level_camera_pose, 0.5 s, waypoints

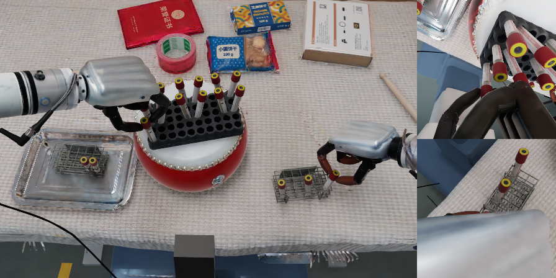R 238 649 302, -40 83 -39, -64 5 77, 14, tips -12 96 117, -29 110 147, -27 73 82, -42 76 72, -57 80 60. L -115 514 339, 28 91 -29, 83 -8 55, 15, tips 7 100 117, 28 116 144, 27 80 87, 42 86 73, 58 86 61. Camera 722, -1 86 51, 100 2 0
R560662325460583461436505577014t500500500i500500500m500500500r500500500l500500500 L471628335528591471583492555015t500500500i500500500m500500500r500500500l500500500

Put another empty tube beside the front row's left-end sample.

R560655326464587466436504577000 L471628334529592472583490555035t501498505i500506502
